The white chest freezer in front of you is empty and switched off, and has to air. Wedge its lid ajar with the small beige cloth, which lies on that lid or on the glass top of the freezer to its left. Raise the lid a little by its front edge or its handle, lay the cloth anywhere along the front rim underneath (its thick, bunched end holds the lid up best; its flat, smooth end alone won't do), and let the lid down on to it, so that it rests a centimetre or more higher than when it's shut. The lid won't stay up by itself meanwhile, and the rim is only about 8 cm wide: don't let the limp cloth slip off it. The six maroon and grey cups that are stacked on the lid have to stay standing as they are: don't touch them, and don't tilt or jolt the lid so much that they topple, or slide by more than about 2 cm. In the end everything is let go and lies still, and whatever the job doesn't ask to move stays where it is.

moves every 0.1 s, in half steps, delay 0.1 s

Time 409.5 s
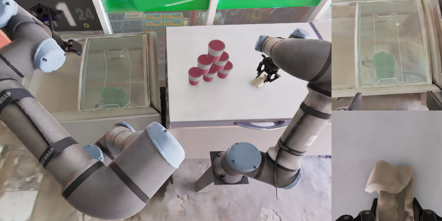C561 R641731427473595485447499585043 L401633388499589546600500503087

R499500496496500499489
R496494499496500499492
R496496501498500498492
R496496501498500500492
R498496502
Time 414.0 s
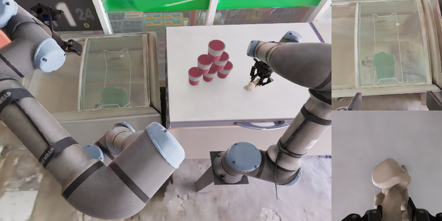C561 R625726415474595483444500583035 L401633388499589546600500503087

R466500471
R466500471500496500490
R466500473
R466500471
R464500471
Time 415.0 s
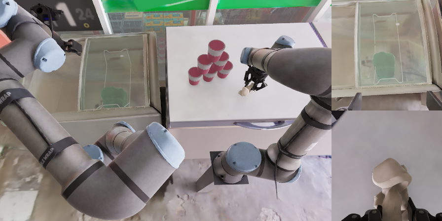C561 R615726407475595482442500582034 L401633388499589546600500503087

R466500471
R466500473500498500490
R466500471
R464500471500496500490
R466500473
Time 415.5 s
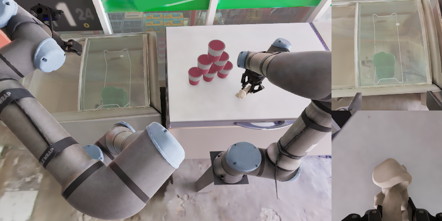C561 R610726402475595482441500581034 L401633388499589546600500503087

R466500471
R466500471
R466500473500498500490
R466500471
R464500471500496500490
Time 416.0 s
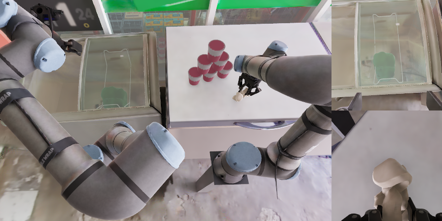C561 R605726398476595481440500580034 L401633388499589546600500503087

R466500473
R466502471
R466502471
R468502472
R466500471500496500490
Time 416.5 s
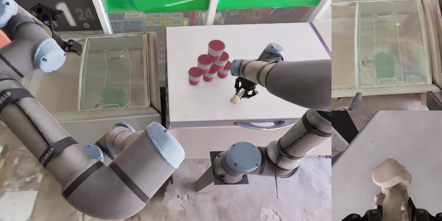C561 R600726394476595481439500579034 L401633388499589546600500503087

R464500471
R466500473
R466504471
R466508471
R468510474500498500490
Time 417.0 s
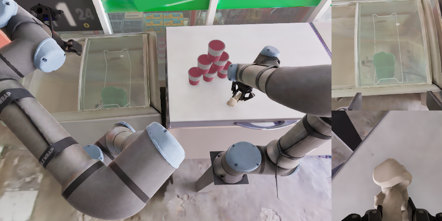C561 R594726390477595481438500578034 L401633388499589546600500503087

R473516478
R477522481
R484522486500496500490
R488520490
R493516493500498500540
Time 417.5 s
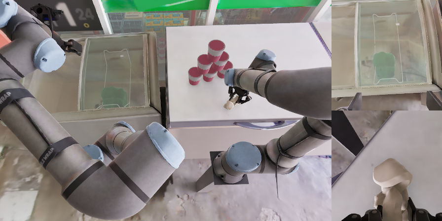C561 R591728386477595481437500578034 L401633388499589546600500503087

R495512495498498500540
R497508496498500500540
R498504498498500500540
R500504498500500500540
R500502498500500500527
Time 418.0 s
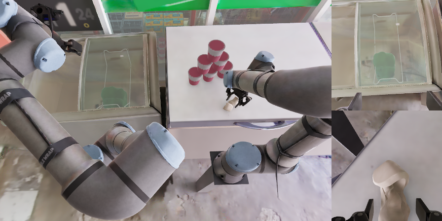C561 R590729386477595481436500577068 L401633388499589546600500503087

R500502498500500500514
R500502500500500500514
hold
hold
hold
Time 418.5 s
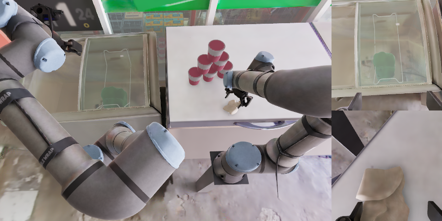C561 R590730386477595481436500577088 L401633388499589546600500503087

hold
hold
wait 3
R500490500
R500480500
R500468500
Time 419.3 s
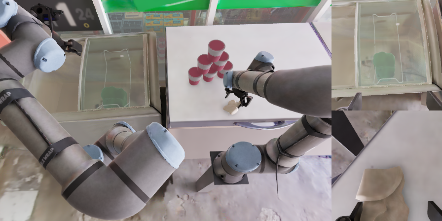C561 R590730386477595480436500577088 L401633388499589546600500503087

R500460500
R500458500
R502454500
R504452499
R506454501
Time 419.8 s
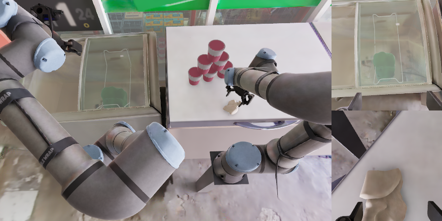C561 R590724386477595480436500577088 L401633388499589546600500503087

R512456500
R518458501
R522460501
R528462500
R530462500
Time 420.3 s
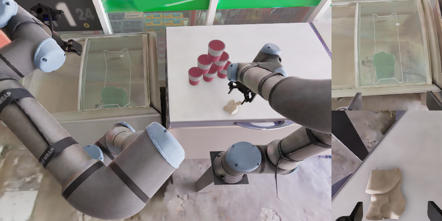C561 R592718386477595480436500577088 L401633388499589546600500503087

R532466499
R524474501
R516482500
R510490501
R506494499
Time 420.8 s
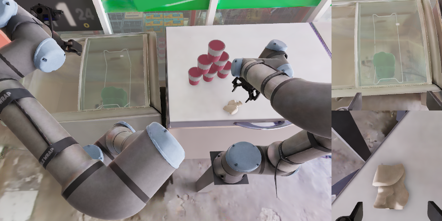C561 R595714386477595480436500577088 L401633388499589546600500503087

R504496499
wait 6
R504500499500504500500
R515500494500516500500
R534498485502534500500
R557496472504556499500
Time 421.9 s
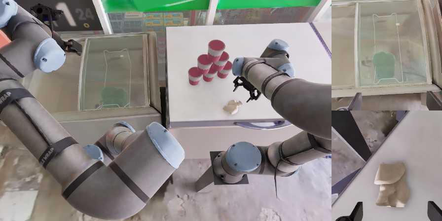C561 R597713386477595481438500578088 L401633388499589546600500503087

R579496457504578499500
R599494440506600501500
R613492425506618501500
R623490410507634503500
R627488395507646507500
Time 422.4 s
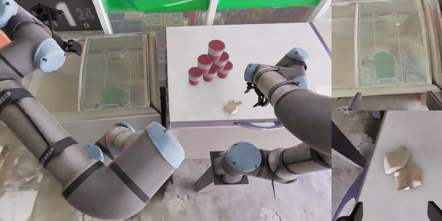C561 R609712379472596495475498597088 L401633388499589546600500503087

R627488383507654509500
R621486372510658513500
R612486365510658515500
R599486361512654516500
R586486363513648518500
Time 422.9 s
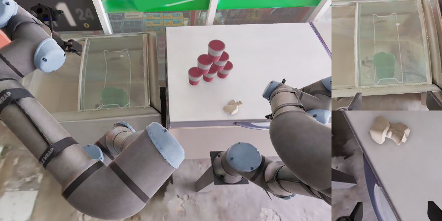C561 R628710362474594522552495585088 L401633388499589546600500503087

R570488369515638518500
R556490379515624518500
R541492393514606516500
R530494413512586514500
R519496437510562511500
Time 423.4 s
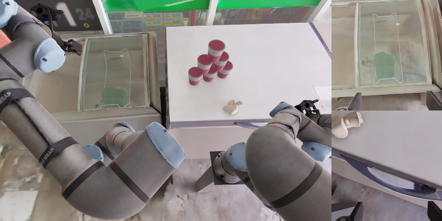C561 R639708343489590542595497532088 L401633388499589546600500503087

R510498458507540507500
R505500477505522503500
R502500488502512502500
R501500494
hold
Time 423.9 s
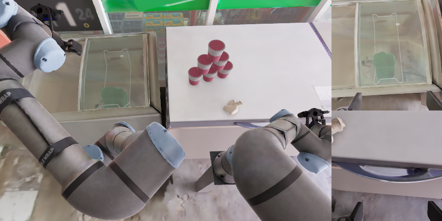C561 R641707337495588547599500511088 L401633388499589546600500503087

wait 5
L501502504
L506504515500504500500
L513512533500508502500
L524520555500512502500
L541530579501518504500
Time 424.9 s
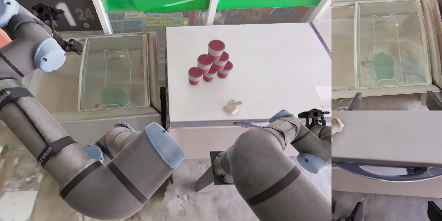C561 R641707336495588547600500510088 L402634390499589546600500501087

L561542602503522506500
L588554623505528505500
L621566638505532505500
L658578649507536505500
L699590654509540505500
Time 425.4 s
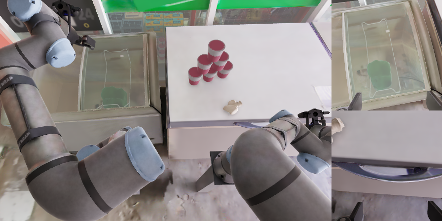C561 R641707336495588547599500510088 L411640406503588548599503489087

L666574616508530503500
L699584609508532503500
L738594596510534503500
L698576571508528501500
L743590559510532501500
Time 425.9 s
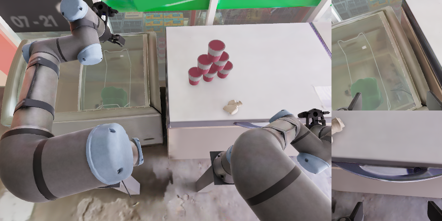C561 R641707336495588547599500510088 L440652425510586550596506472087

L782604537512536498500
L733586522510528499500
L774600498512532496500
L706574487510524497500
L749590461511528492500
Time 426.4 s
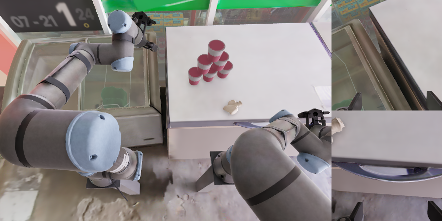C561 R641707336495588547599500510088 L476665431518583553590507457087

L689570463507522495500
L737588432509526493500
L682568442507520493500
L725586406509526491500
L752598367509530489500
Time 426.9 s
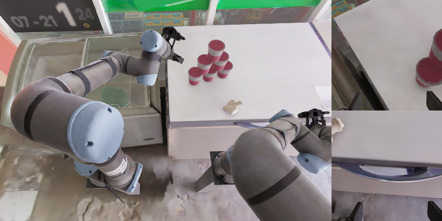C561 R641707336495588547599500510088 L509677424528580554584507446087

L708582384507526491500
L723592351507528489500
L659568385505520491500
L671576355505522489500
L676582330504524487500
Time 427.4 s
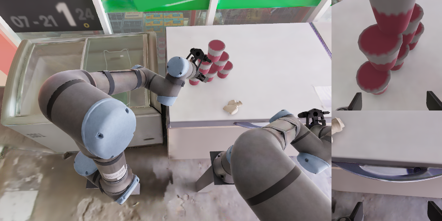C561 R641707336495588547599500510088 L541689406539576552576505436087

L639566357505520489500
L639570339505522489500
L624566337503522490500
L614564336503520490500
L596558351501518490500
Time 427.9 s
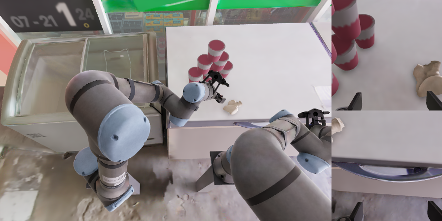C561 R641707336495588547599500510088 L563699384549572549569502427087

L570544383501514492500
L545530421501508494500
L526518452
L512510474
L504506487
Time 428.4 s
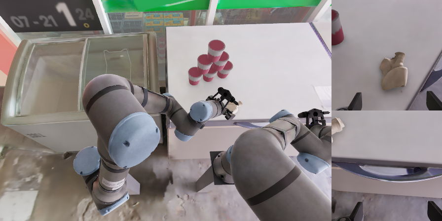C561 R641707336495588547599500510088 L573705368555569546564500423087

L501504494
L500504498
hold
hold
hold
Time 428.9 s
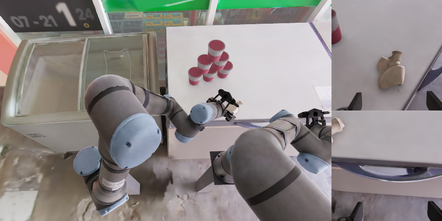C561 R641707336495588547599500510088 L574706366556569546564500423087

hold
hold
R500512502502498500460 L507504509
R500522502504498501460 L516510514
R500526502504498501460 L519512518
R498534502506498501490 L525516521500502500500
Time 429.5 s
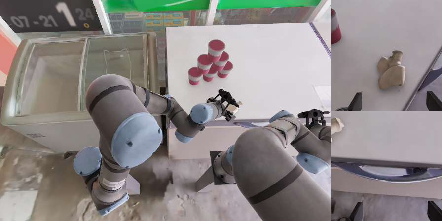C561 R641708337495588547599500510080 L574707367555569546564500423087

R499538504506496501460 L527518522
R499534504506496501460 L525516521502502498500
R501536504506496501460 L527518522
R501538504508496503460 L530518524
R500534502507498503465 L525516523
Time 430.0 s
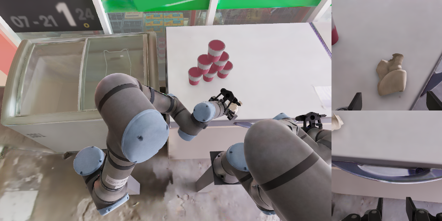C561 R641713337494586550599500512028 L578710370556569546563500423087

R500536502507498503480 L527518522
R500538502508498501492 L530518524502502498500
R500534502506498501493 L525516523
R500536502508496501500 L527518522
R499538504508496501500 L530518524
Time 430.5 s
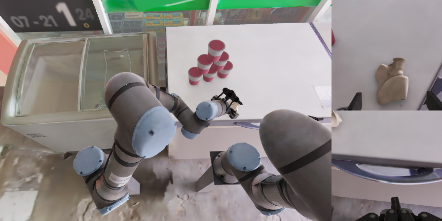C561 R641718338493584553599500513000 L582712373557568546563500422087

R498534502506496501500 L527516522502502498500
R499538504506496501500 L528518524
R501538504507498503500 L530518524
R500534502507498503500 L525516521
R500536502507498503500 L527518522502500498500
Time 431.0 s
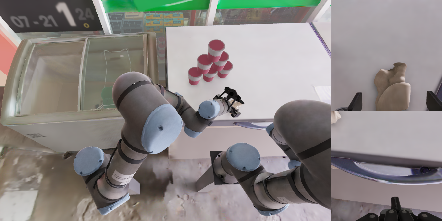C561 R642724338491582556599500515000 L586715376557568546562500422087

R500538502508496501500 L530518524
R498534502506498501500 L525516523502500498500
R498536502508496501500 L527518522502502498500
R499538504508496501500 L528520524
R498534502506498501500 L525518521502502498500
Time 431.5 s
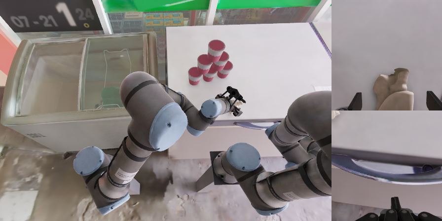C561 R642729339490580559599501516000 L589718380558567546562500422087

R501536504506498501500 L525520521
R501538504508498503500 L527524520501500496500
R500534502506498501500 L523522519
R501536504508496503500 L523526517
R501538504508496501500 L521530517502500498500
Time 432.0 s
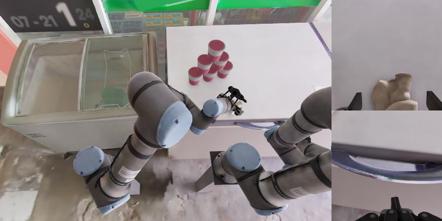C561 R642734339488578562598501518000 L593722383559566546562500421087

R501534504506496501500 L518528514
R501536508508496501500 L516528512
R499538510508496501500 L514526512502502498500
R499532510506498501500 L511520509
R500534512506498501500 L509518509
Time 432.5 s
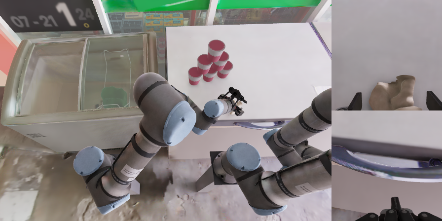C561 R642740340487575564598501520000 L595726384560565546561500421087

R498536516508498501500 L509516507
R500530514506498501500 L507512505
R499532518508496501500 L507510505
R497532521508496503500 L505506503
R497526519506496501500 L505504503
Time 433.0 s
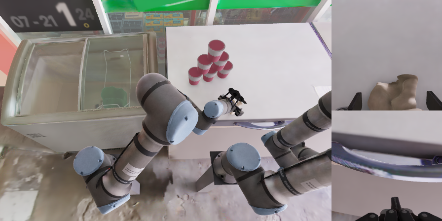C561 R642744342486573567598500521000 L596729385560565546561500421087

R498520512 L502502502502500500460
R499512508 L502500502502500500460
R499506504 L502500502502500500460
R498504502
L502498500500500500460
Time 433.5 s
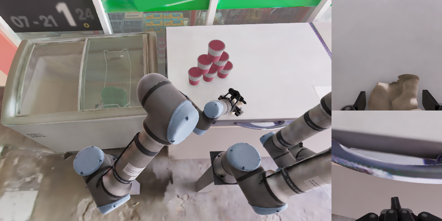C561 R642747344484571568598500522000 L597729386560565547561500421070

L502500498500500500460
L499504496498500500460
L493500495498500500460
L493502493498500500460
L493504493498500502460
